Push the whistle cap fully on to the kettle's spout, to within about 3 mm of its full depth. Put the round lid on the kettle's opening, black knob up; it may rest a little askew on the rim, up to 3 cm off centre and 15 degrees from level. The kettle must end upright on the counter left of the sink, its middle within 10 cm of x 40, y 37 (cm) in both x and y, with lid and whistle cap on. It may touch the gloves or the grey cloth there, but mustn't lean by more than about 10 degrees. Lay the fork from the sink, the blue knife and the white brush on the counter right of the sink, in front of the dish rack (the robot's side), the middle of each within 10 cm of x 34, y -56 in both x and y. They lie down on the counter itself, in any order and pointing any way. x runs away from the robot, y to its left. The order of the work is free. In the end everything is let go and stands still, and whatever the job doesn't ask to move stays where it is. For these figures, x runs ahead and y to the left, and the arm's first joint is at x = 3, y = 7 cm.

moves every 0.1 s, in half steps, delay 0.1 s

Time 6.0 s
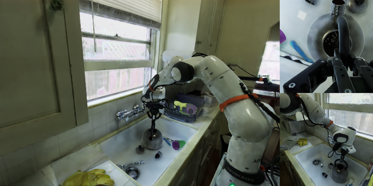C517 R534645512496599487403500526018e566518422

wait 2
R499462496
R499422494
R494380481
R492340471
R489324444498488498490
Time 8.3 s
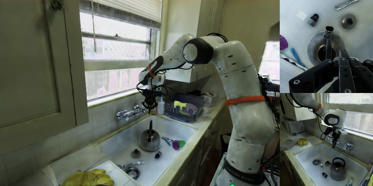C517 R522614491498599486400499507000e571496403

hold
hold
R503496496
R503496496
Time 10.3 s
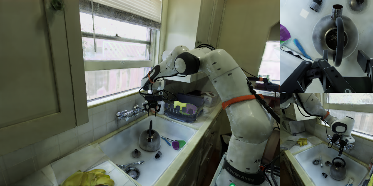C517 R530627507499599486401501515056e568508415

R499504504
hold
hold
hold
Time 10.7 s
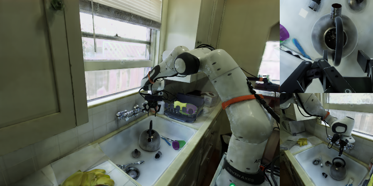C517 R529628508498599487401500515056e567508415

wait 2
R499528496
R495558493
R495582491
R495596489
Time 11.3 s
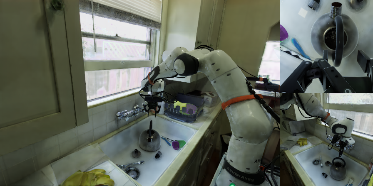C517 R529631508498599487401500516056e567510416

R495586489
R495568493
R495538495
R494514499
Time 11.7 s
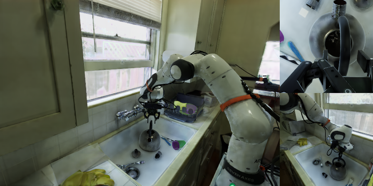C517 R529644507499599487401501515056e564516418

R492500501
R492494501
R492494499497500504460
R492496497497500504460
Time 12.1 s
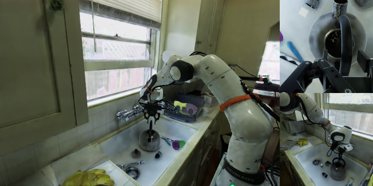C517 R529646507499599488401501515054e563517419

R495498495498500502460
R497498496498500502460
R499496496498500500468
R501496496498500500478
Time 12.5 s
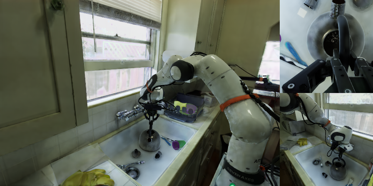C517 R529646507498599487401500516020e564517420

R501496496498500500482
R501496496498500500482
R501496496498500500482
R501496496
R501496496
R501496496
R498496498
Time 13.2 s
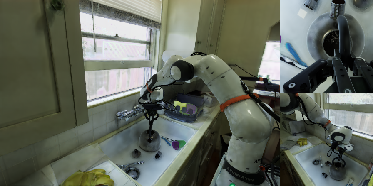C517 R529646507498599486401500516018e564517420

R498496500
R500496502
R500496502
R500496502
R499496504
R500496502
R500496502
R500496502
R498456502
R498416500
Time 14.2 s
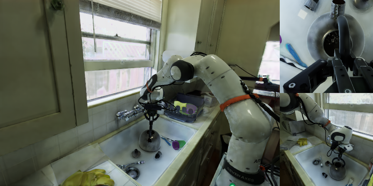C517 R529646506498599486401500515018e564516419

R492374481
R493346463
R488350426503496496490
R484366393501494494490
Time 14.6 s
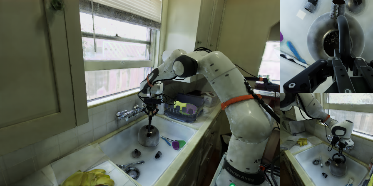C517 R526631506497599486401499513018e567510415

R478398360501490494490
R476420344499490494490
R477434338499490494490
R479438340501492496490
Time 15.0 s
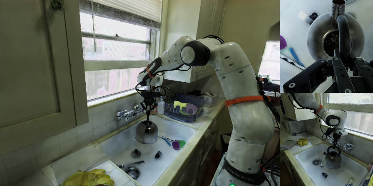C517 R519614487499599484400500505018e571496402

R480436342501492496490
R480434346502492498490
R478434346502490498490
R478436346502490498490
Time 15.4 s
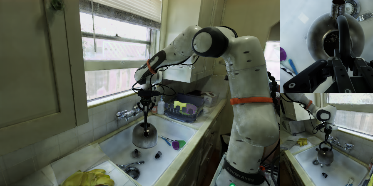C517 R513607468502599484400502498018e576488392

R478438346502490498490
R476442346502490500490
R478448346502490500490
R478452348502488500490
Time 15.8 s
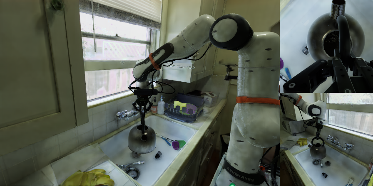C517 R508599445504598483401502490018e584481382

R480458348502488498490
R478462348502486498490
R480470348502486498490
R480476348502486498490
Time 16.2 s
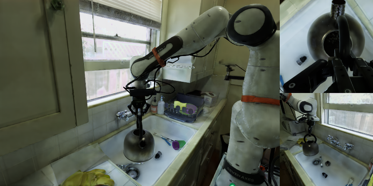C517 R502594422507598483402503480018e590478375

R482484348502484498490
R481488350502482498490
R481490350502480498490
R481490350500478498490
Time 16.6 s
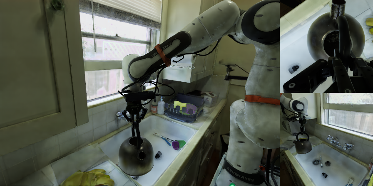C517 R498592399510598483405504469018e593477370

R483488351500476498490
R487486353498472498490
R493508388498480500490
R496530425498488500490
